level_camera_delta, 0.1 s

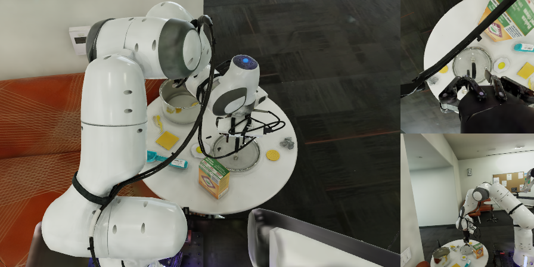R 118 1035 792, 0 100 -1, -99 0 14, 49. Camera 1125, 0 78 62, 100 0 0

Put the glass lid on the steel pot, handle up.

R508520509503500499501
